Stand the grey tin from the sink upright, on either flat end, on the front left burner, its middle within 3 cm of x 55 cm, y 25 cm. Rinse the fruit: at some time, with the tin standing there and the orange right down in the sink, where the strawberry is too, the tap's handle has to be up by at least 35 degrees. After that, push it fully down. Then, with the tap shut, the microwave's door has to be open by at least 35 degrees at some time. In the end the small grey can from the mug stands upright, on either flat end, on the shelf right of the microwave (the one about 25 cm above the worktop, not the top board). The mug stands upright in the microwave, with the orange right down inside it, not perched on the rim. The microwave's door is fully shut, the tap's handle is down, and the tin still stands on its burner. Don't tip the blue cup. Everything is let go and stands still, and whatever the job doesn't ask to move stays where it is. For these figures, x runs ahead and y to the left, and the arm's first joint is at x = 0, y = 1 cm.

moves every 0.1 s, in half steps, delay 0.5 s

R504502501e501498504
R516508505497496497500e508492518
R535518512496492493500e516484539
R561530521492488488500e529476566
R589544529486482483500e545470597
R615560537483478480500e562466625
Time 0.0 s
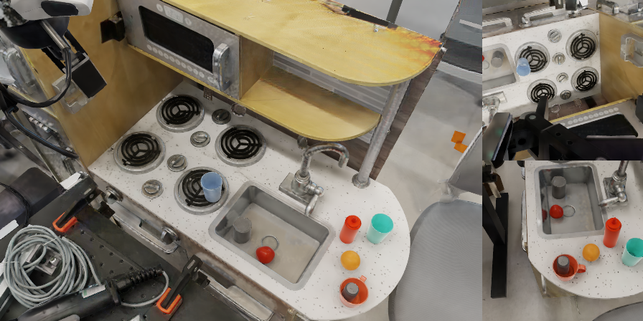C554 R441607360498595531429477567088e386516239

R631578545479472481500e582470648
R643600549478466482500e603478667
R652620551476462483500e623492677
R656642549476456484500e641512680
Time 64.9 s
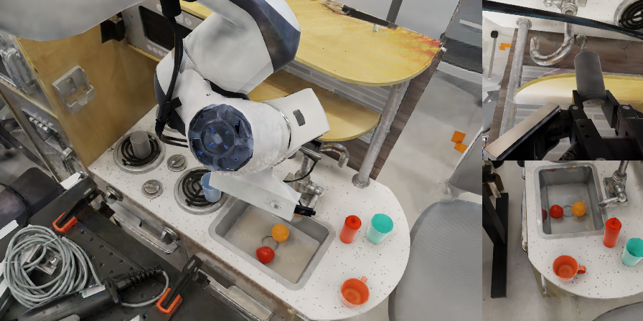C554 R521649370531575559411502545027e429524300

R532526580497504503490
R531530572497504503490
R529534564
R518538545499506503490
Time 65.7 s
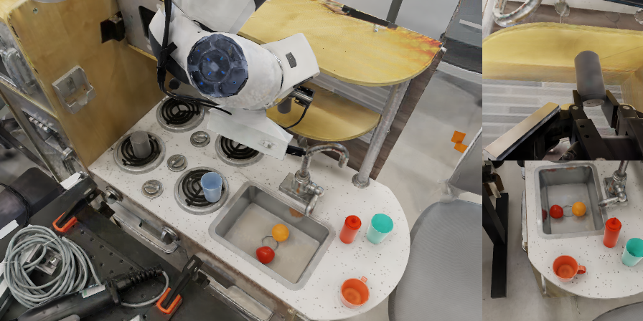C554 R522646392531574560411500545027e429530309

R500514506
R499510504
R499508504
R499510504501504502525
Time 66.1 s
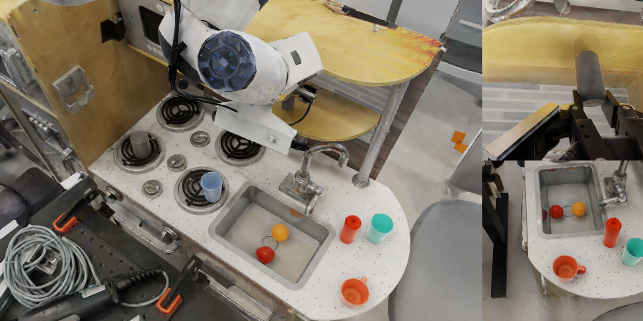C554 R524650396531574559411501546027e431534313

R497510503501504502525
R497510503500504500525
R497508503500502500516
R499504503499500498506
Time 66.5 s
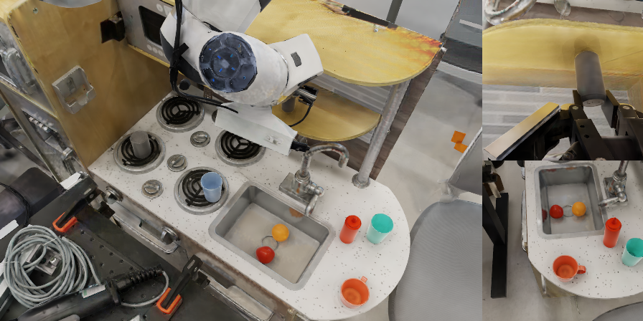C554 R524650397531574559411501546027e431535314

hold
hold
hold
hold
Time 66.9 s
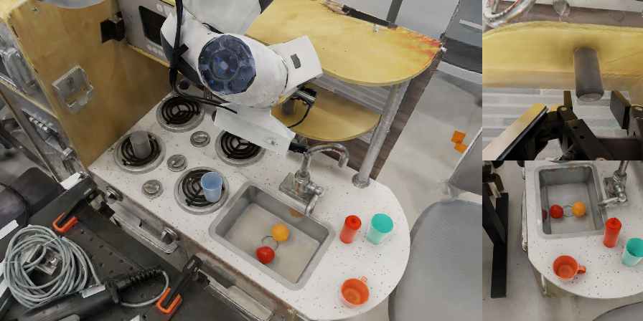C554 R524651397532574559412499548048e431535314

hold
hold
hold
R485484480
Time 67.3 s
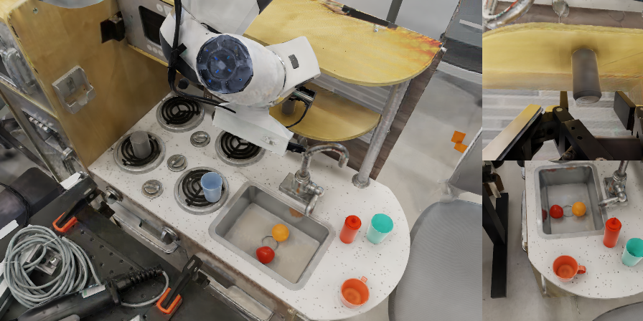C554 R524652397532574559412500548052e431536315

R475470460
R458456440
R444446428
R437442426
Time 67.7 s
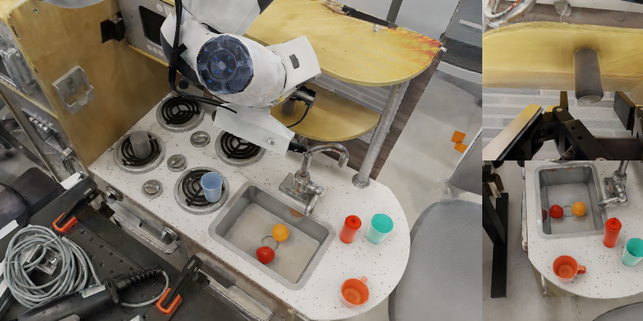C554 R524652397532574559412501547052e431535315

R443452438
R445458446
R450468453
R453474456
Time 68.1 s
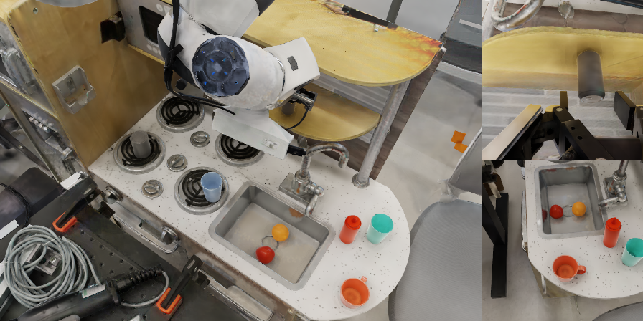C554 R523650393534574558412502548052e430533313

R456476461
R462478466
R466478471
R468480472
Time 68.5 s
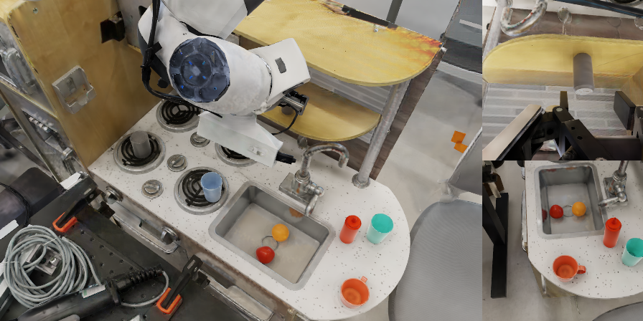C554 R518644385534574558412502548052e426526305

R471480474
R471480474
R474482477
R478484482
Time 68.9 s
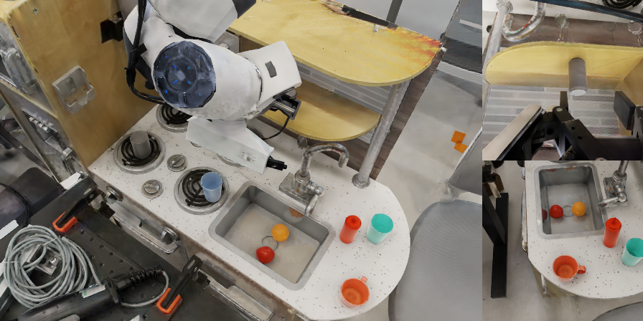C554 R514642382533574558412501548052e424523301

R479486486
R482490489
R484490488
R484490490
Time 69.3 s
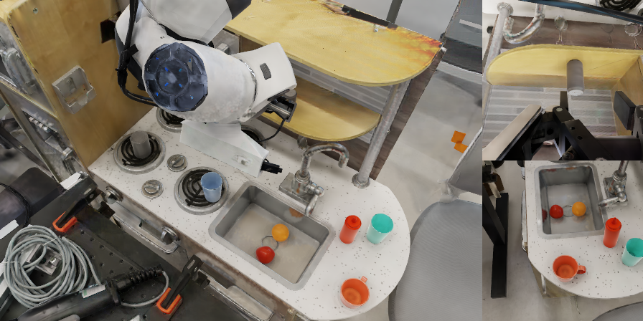C554 R512641379533574558412501548052e423522299

R487490492
R489492493
R494494495
hold
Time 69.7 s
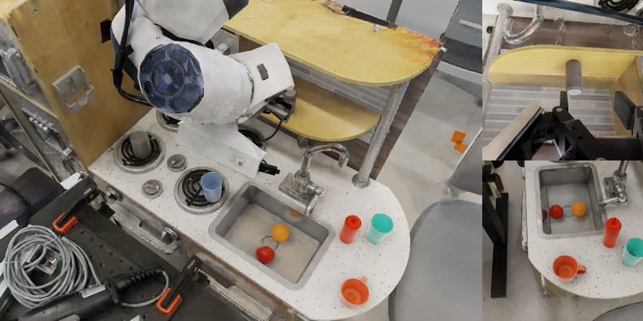C554 R512640379533574558412501548052e423521297

hold
R503504501
R503504503
R503504503
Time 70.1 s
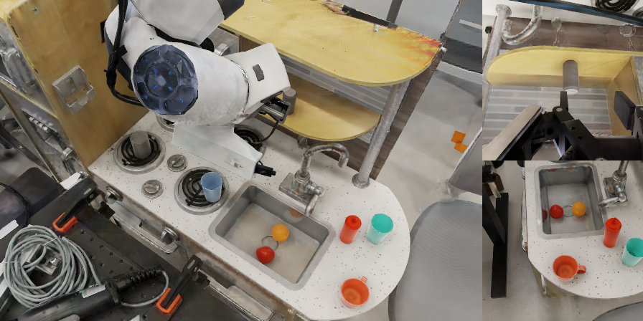C554 R510639378532574559412500547052e422520296

R503504503
R503504503
R503504503
R503504503
R503504503
R503504503e502502506
R501502504499500503500e501502504
R500500506e501502502
R497496511500500506500e500500500
R492494515500500508500e499498498
R487492519500498513500e499498496
R480492523500498515500e498496492
